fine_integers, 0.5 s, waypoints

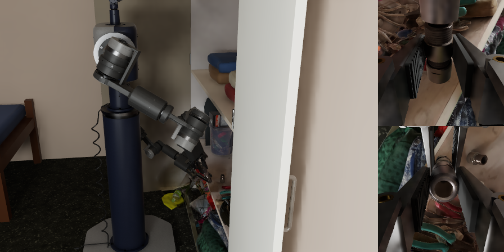R 394 -100 128, 38 30 -88, 71 51 48, 25. L 420 -81 70, 68 -67 -30, -72 -51 -47, 24. Camera 80 -1768 977, 13 93 -34, 99 -14 0
39392,-10026,12784,12939,25480,6670,2513,41974,-8067,7020,19229,-14588,17604,2435

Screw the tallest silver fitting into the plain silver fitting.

39830,-9812,12029,14091,24976,6813,680,42453,-8059,7374,19238,-14571,17664,795
